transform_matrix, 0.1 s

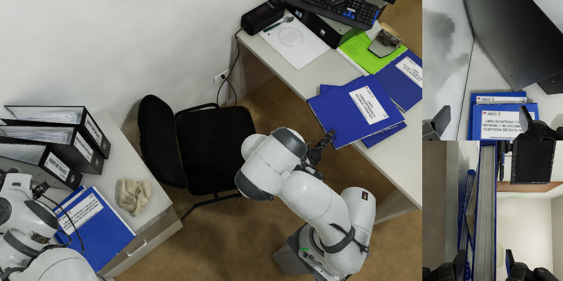R 284 -641 61, 18 -98 0, 0 0 100, 57. L 698 432 253, 41 4 -91, 10 -100 -1, 89. Camera 137 105 1358, 31 -23 -92, -60 -80 0
right matrix: 0.985 0.004 0.175 0.284 0.175 -0.003 -0.985 -0.641 -0.003 1.000 -0.004 0.061; gripper: 0.057
left matrix: 0.909 0.096 0.406 0.698 0.085 -0.995 0.045 0.432 0.409 -0.006 -0.913 0.253; gripper: 0.089

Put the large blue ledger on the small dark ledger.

right matrix: 0.985 -0.004 0.173 0.281 0.173 0.013 -0.985 -0.602 0.001 1.000 0.014 0.072
left matrix: 0.909 0.097 0.406 0.698 0.086 -0.995 0.045 0.432 0.408 -0.006 -0.913 0.253
